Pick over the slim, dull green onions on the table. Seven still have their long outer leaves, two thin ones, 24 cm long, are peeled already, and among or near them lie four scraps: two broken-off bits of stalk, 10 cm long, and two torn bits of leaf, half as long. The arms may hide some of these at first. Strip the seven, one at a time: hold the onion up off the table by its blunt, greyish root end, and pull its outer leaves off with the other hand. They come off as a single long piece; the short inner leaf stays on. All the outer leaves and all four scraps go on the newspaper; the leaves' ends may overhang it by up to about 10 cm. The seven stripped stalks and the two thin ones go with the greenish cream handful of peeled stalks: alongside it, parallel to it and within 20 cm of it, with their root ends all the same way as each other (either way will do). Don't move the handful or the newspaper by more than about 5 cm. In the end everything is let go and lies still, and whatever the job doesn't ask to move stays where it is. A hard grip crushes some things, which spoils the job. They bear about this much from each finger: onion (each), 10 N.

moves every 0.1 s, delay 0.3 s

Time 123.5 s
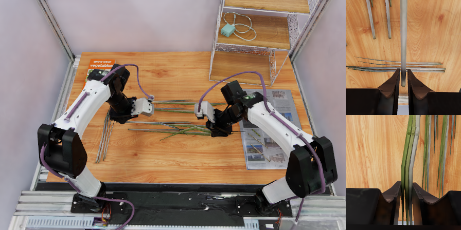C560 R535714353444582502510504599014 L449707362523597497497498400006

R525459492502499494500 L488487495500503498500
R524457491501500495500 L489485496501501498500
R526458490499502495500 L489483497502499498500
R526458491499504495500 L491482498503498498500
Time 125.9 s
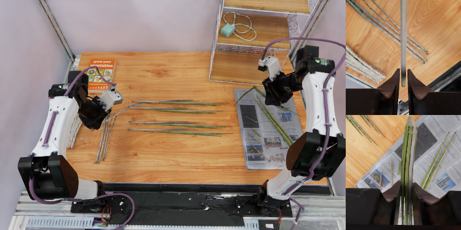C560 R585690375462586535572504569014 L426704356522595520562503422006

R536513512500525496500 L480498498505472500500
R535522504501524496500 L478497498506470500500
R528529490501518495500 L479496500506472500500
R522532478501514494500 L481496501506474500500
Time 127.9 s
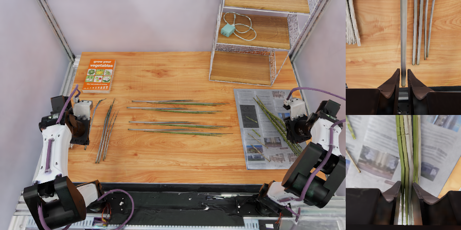C560 R614726353488588547594494534014 L413719344501594534600501493006

R499513496496500502500 L499517507503499502500
R499509496497500502500 L498514508501499502500
R498508496497500502500 L498515505499499501500
R498507496 L499515503497500501500
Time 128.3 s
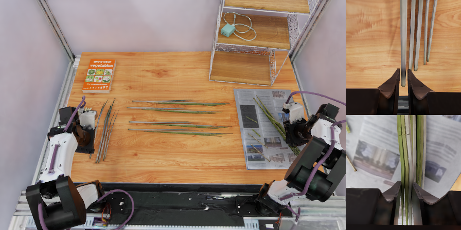C560 R614731353486589543593498536014 L415728342501594533600501494006

R498506497 L498512502
R499504497 L498508503499500501500
R499505497 L498507503499500501500
R498505496498500501500 L498508503498500501500
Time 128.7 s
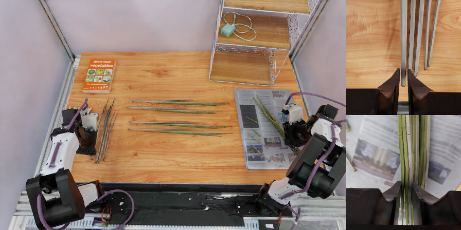C560 R614733352484589542593500536014 L415733341502595530600500494006

R498505496 L498508502497500501500
R498505496 L498508501497500500500
R498504496 L498506501
R498503496 L498504502
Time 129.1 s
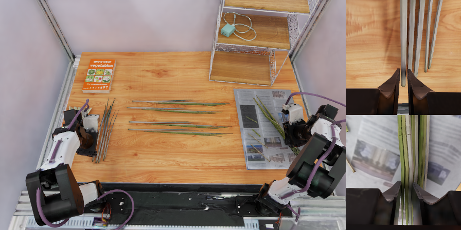C560 R614733352484589542593500536014 L415735341503596527600499494006

R498502497 L498502503
R499501498 L497501503
L497501503
L497501503
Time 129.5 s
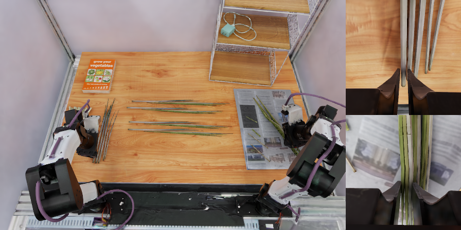C560 R614734352483590541593501536014 L415737340503597524600498494006

L498501503
L498501502
hold
hold
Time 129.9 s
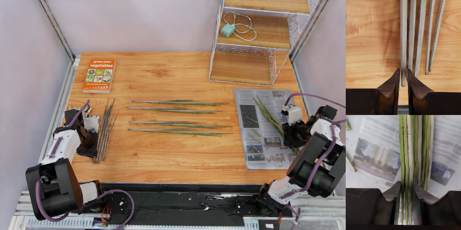C560 R613734352483590541593501536014 L415737341503597524600498494006

hold
hold
hold
R500500499499501500521 L500500499499500500518
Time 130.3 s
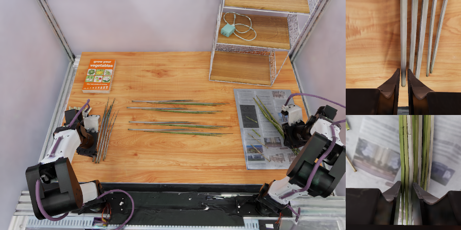C560 R613734352483590541593501536014 L415737341502597525600499494006

R501500499499501500521 L500500499499500500518
R501500499499500500516 L500500499499500500514
L501499500
hold
hold
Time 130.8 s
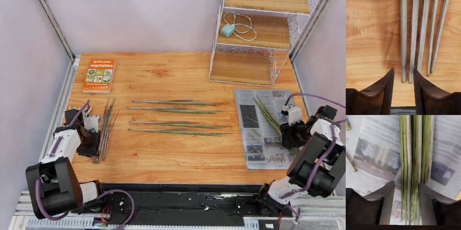C560 R613734352483590541593501536034 L415737341502597524600499494023

hold
R500494500500499500500 L502496501500502500500
R499489501501497501500 L502494501500504500500
R494477503504492502500 L504487503500509500500
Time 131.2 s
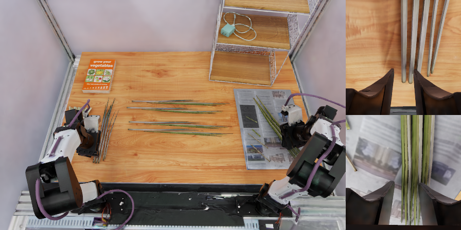C560 R613734351483590540593501536034 L415737341502597524600499494024

R491465506507488503500 L506481507501514500500
R479459509510483506512 L509474511503519501500
R468456511512480508512 L511472512503523501500
R466464509511482508509 L511477509502520500500
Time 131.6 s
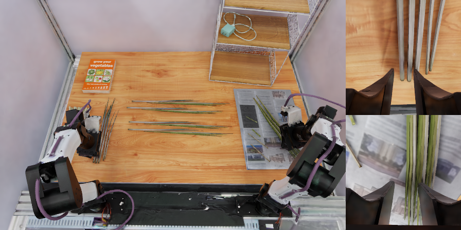C560 R612732350480590538592504539034 L416736340503597522599499490024

R458472509511481508500 L513480509502520499500
R451479511511481509500 L515484509502520498500
R446481512512480509500 L517486511502521498500
R444484512512481509500 L519489513502521498500
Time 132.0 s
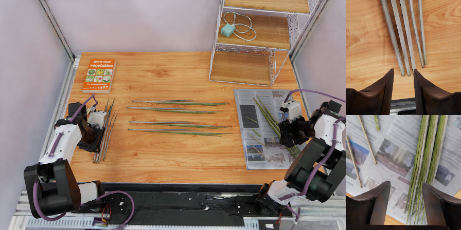C560 R606724352470587540585505552046 L418730344505597523596502472024

R442488509511481510500 L520492515501521498500
R442490508510482510500 L521494516501521498500
R457492507508487509500 L516494513502516498500
R458491509509488509500 L516494514502515498500
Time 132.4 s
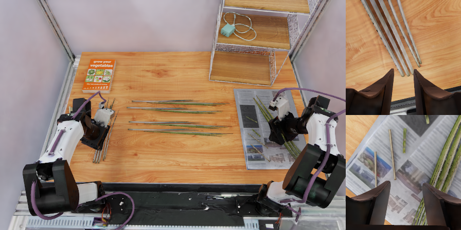C560 R594720354460582540576505565046 L422728346509597522590502456024

R457490511510488509500 L517494515503516498500
R448489511511485510500 L521494518503519498500
R458489510510488509500 L517495514503515497500
R458488510510489510500 L517495515503515497500
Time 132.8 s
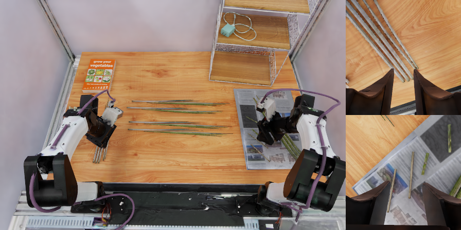C560 R582720355450579536565506576046 L426728349512597520582502443024

R457488511510489510500 L518494517503516497500
R447488511510486511500 L522494521503519497500
R457488509509489510500 L519494517503516497500
R458488510509489510500 L518494516503516497500
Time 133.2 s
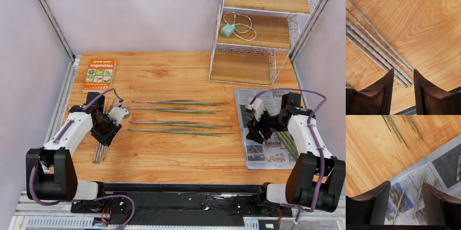C560 R571719357442574533554505584046 L430728352514597517573501432024

R457489510509488511500 L519494516503517497500
R447490510509485511500 L522494519503519497500
R457492508507488510500 L519495515503515497500
R458495508506488511500 L518497513502516497500
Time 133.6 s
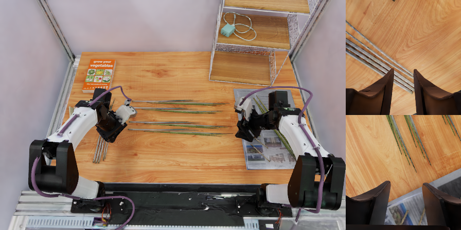C560 R559718359435569530544502590046 L434728355517597515563502422024

R457496509507488511500 L519497514503517497500
R447497509508485512500 L522498518503520497500
R456496506506487510500 L519498514502516497500
R457497507507487511500 L520499515502517496500
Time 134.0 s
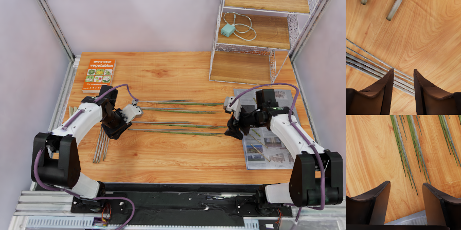C560 R548717361428565525532499595046 L438728359519597513551502414024

R459496508507488511500 L520501516503518496500
R455496508508487511500 L522501517503519496500
R457495506507487511500 L524504518503521496500
R464493506506489510500 L524504519503521496500
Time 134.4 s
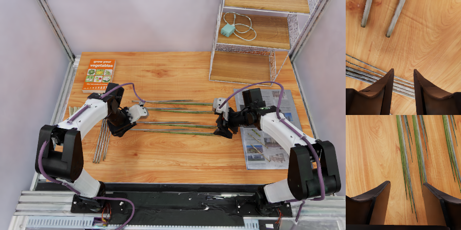C560 R537719362422560518521497598046 L443729362520597510538502407024

R470491507506491509500 L523503519503520496500
R476489507506493508500 L519501515503516496500
R480486507506494508500 L517499513503513496500
R484484507505495508500 L515498512503512496500
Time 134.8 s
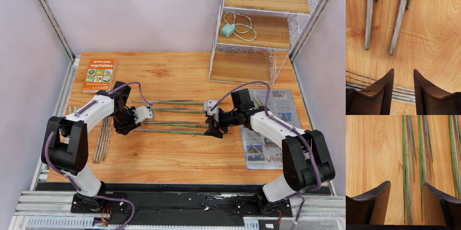C560 R528722363418556512511495599046 L447732366522597506521501402024

R485484506504496507500 L515499512503511496500
R486485505504496507500 L515500511502511496500
R486484505504496507500 L514499510502509496500
R486484505504496507500 L514499510502509495500
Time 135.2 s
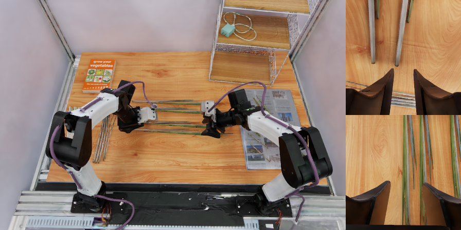C560 R525722363417555510508494599046 L450734368522597504510502400024

R487485504504496506500 L514498509502509495500
R488487504503497505500 L512497508502507495500
R492491503502498504500 L511497507502506496500
R496496501 L510496506502504496500
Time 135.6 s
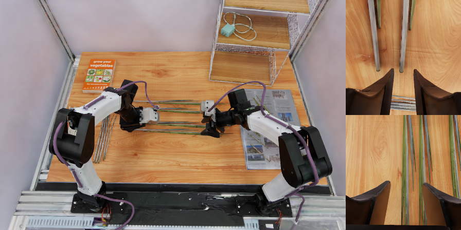C560 R524721364416553510507492599046 L452735370523597502502502400024

L509496505502503496500
L509496505501503496500
R502502500 L508496505501502496500
R502502499 L507496505501502496500
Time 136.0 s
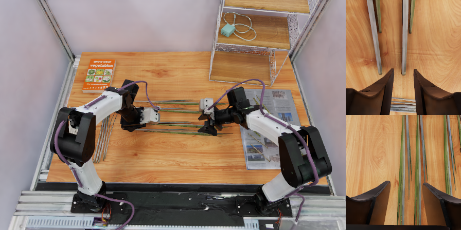C560 R521718365413549509505490599046 L453735370523597502499502400024

R502502499 L505497502500501497500
R502502499 L503499500
R502502499
R502502499
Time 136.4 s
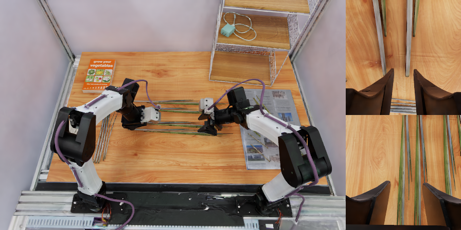C560 R521718365413549509505490599046 L454734371526597503497504400024

R502502499
R502502499
R501502499
R501502499
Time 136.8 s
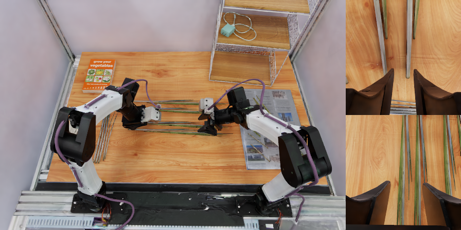C560 R521718364413549509505491599046 L455734372527596503497504400024

R501502499
R501502499
R501502499
R501502499
R501502499
R501501499
R501501499
R501501499
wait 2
L498503499499501501500
L498506498
L497507498498501502500
L497508498498501502500
L497510497497501502500
L497509497498502502500
L497509497498501502500
L497508497498501502500
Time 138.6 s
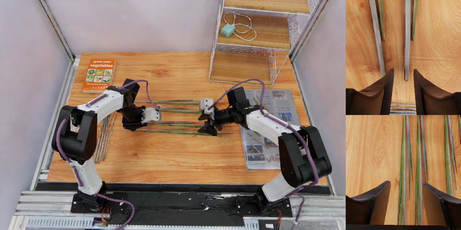C560 R522718364413549509505491599046 L455736371526596500497501400024

L497508497498501502500
L497510497497501502500
L497510497497501502500
L500500500500500500500
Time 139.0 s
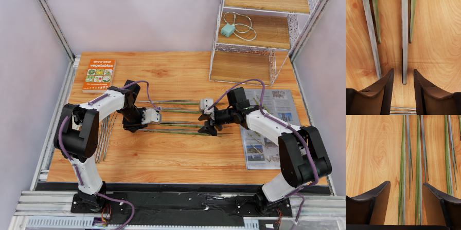C560 R522719364414549509505491599046 L455739370525597497497498400024

hold
hold
hold
L500501500500500500483
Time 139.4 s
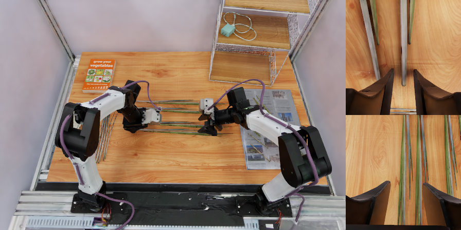C560 R522719364414549509505491599046 L455739370525597496497497400024

L500502499500500500483
L500502499499500500488
L500502499
L500491499
